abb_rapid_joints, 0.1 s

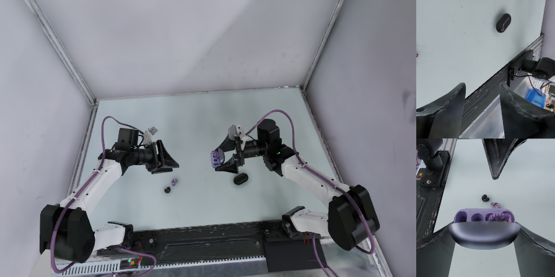R joints 25 68 41 7 -66 -17, 212 -45 228, -2 99 -14, 100 2 -1, 64. L joints -14 72 48 -31 41 -30, 235 120 161, 28 -75 -60, -8 -64 76, 40. Camera -186 2 956, 56 -3 -83, -7 -100 -2
T_ROB_R: MoveAbsJ [24.7,67.9,41.0,7.1,-65.7,-17.4], vmax, fine, tool0;
T_ROB_R: g_MoveTo 64.1;
T_ROB_L: MoveAbsJ [-13.5,71.9,47.9,-30.5,41.1,-30.4], vmax, fine, tool0;
T_ROB_L: g_MoveTo 39.5;

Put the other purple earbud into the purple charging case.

T_ROB_R: g_MoveTo 23.0;
T_ROB_L: MoveAbsJ [-14.3,74.6,52.2,-38.7,33.9,-36.4], vmax, fine, tool0;
T_ROB_L: g_MoveTo 39.8;
